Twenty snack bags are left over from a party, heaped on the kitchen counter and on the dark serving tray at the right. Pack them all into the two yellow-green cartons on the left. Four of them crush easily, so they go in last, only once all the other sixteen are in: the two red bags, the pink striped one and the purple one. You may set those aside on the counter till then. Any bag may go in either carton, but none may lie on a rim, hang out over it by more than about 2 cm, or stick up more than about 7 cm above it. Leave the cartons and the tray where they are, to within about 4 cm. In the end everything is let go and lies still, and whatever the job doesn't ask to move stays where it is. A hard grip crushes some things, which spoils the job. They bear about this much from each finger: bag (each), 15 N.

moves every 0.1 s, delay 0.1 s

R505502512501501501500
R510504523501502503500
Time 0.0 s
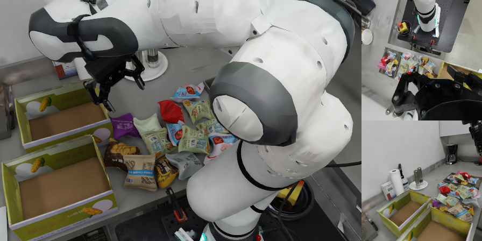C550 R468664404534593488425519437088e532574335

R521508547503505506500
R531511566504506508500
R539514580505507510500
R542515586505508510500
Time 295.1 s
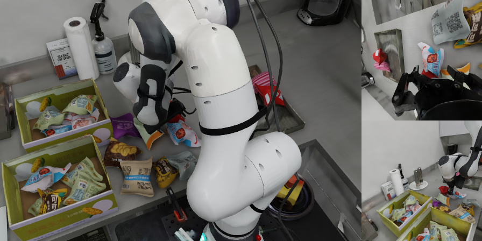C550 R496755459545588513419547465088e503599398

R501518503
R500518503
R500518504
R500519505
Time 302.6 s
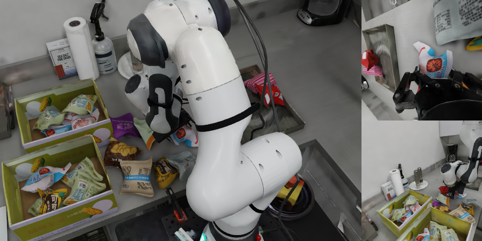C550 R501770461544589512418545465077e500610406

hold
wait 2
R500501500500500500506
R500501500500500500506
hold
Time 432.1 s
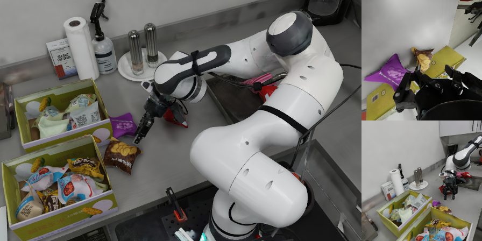C550 R459752439447571453505447415077e572636414

R486509510503498505500
R490506510503498505500
R491505509503499505500
R492505508503499505500
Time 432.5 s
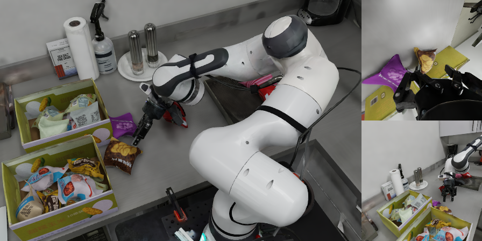C550 R457754440446570453506448415077e571640416

R492505506502499504500
R493503504501500503500
R494502502
R496500501
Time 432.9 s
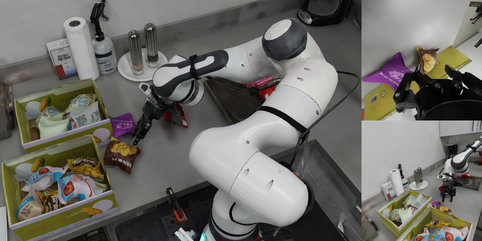C550 R456755441445569453509449414077e571642416

R498499501
R500498501
R500498501
R500498501
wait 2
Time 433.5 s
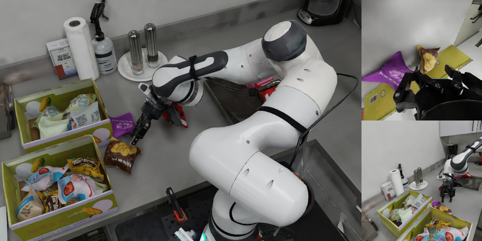C550 R455756441444569453509449414077e571643416

hold
R502499499
R502499499
R500501497
R499503496499499500500
R497506495
R495508494498499500500
R494510493
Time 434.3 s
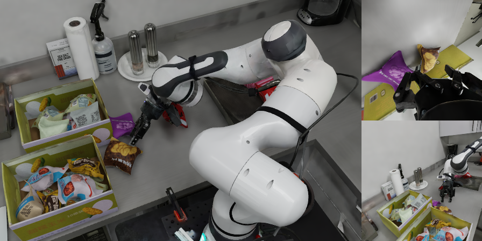C550 R455756441444569454509450414077e571643416

R494511493497499500500
R493512494497499501500
R493513495497499501500
R492513496496499501500
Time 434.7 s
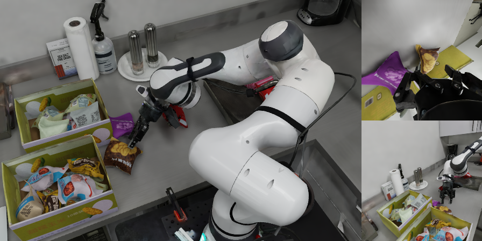C550 R453757439445568452511449415077e570644417

R493512497497499501500
R493511496497499501500
R494511495
R494512495
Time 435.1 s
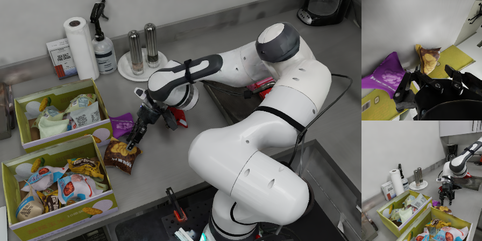C550 R452759438445568451511448416077e568646418

R494512495
R493513495
R492513495
R492514495
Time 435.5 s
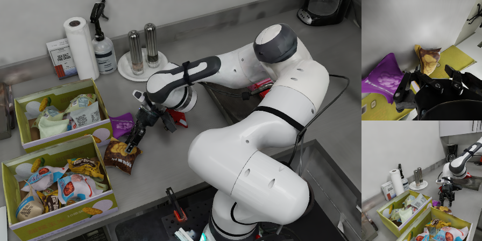C550 R450760437445567450512447416077e567647419

R492514494
R492515492
R491515491
R491516490
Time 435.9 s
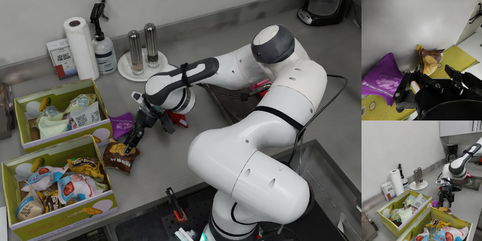C550 R449762437445567450511447416077e566648419

R490516488
R490517486
R500500500500500500500
R500500500
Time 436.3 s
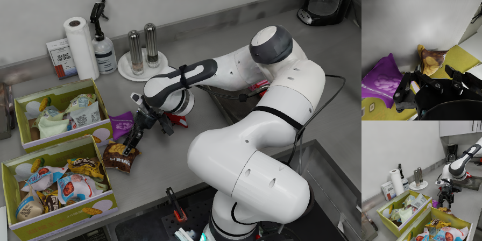C550 R448763437445568451511448415078e565649420

hold
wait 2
R502500502
R502500504
R500502503
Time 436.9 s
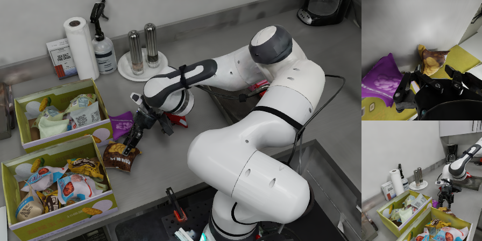C550 R448763437445568452511448415078e565649420

R499504500
R497506497
R495508496
R493510494
R492512493
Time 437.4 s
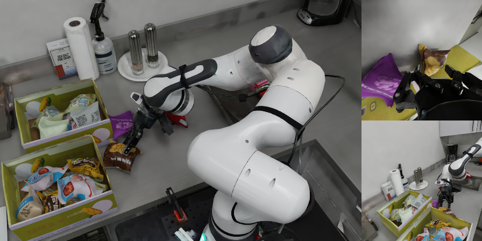C550 R448763437445568452511449415078e565649420

R491514493
R491515493
R490515493
R490515494
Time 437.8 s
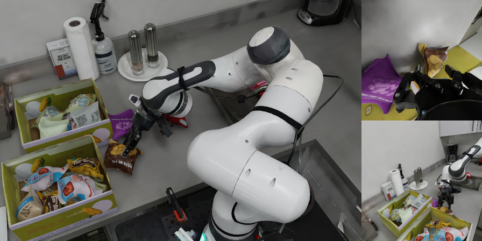C550 R447765435445568451512448415078e564650420

R492514496
R494511498
R496509500
R497508500
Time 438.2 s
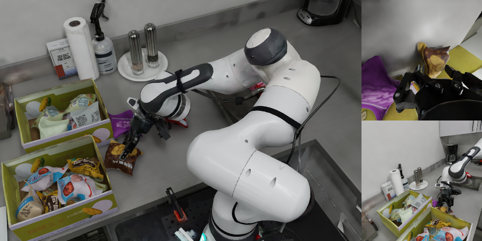C550 R445766434445568451512448415078e563652421

R497508500
R497508500
R497507499
R497505500
R498502500
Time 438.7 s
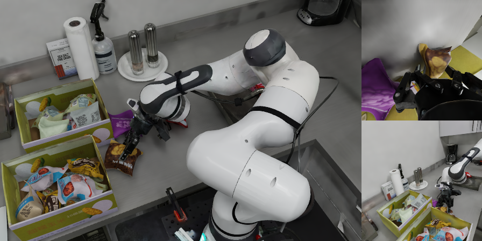C550 R445768434445567451512448415078e562653421

hold
hold
hold
hold
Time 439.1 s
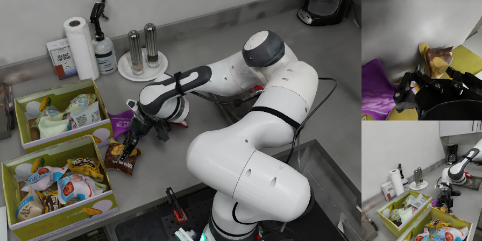C550 R444769434445567451511448415078e562653421

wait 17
R501500499500500500493
R501500498500500500493
R501500499500500500495
hold
hold
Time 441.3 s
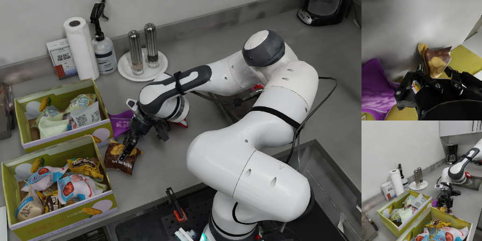C550 R444768434445568451511448415070e562653421

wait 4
R500501499500500500506
R500501499500500500506
hold
hold
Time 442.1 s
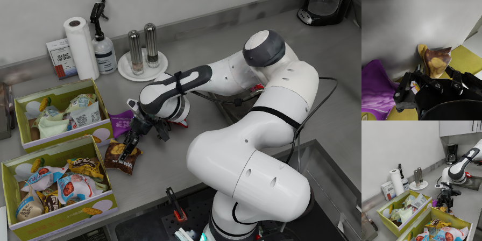C550 R444768434445568451511448415077e562653421

R499500499500500500493
R499500499500500500493
hold
hold
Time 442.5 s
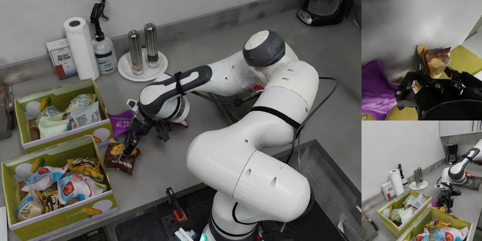C550 R444768434445567451511448416069e562653421

hold
hold
R500500501500500500506
R500500501500500500506
hold
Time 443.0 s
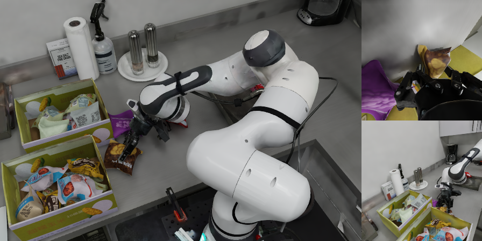C550 R444768434445568451511448415074e562653421

hold
R500500500500500500493
R500500500500500500493
hold
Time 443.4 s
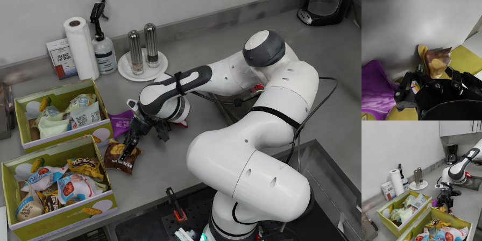C550 R444768434445568451511448415071e562653421

hold
hold
hold
hold
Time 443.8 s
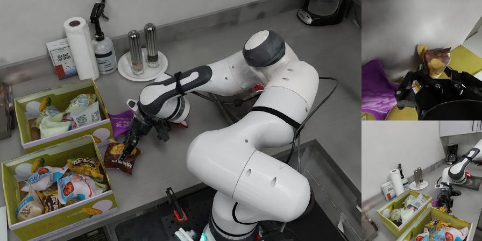C550 R444768434445568451511448415069e562653421

hold
hold
R500500501500500500506
R500500501500500500506
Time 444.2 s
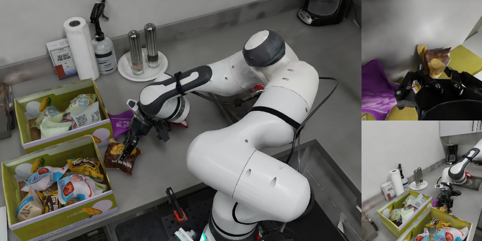C550 R444768434445568451511448415070e562653421

hold
hold
R500500500500500500493
R500500500500500500493
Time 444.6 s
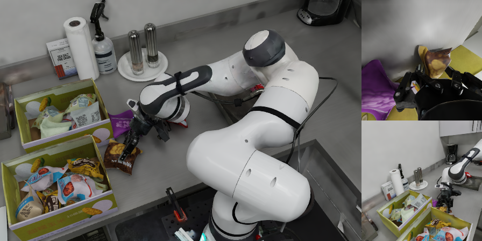C550 R444768434445568451511448415074e562653421

R500500500500500500495
hold
hold
hold
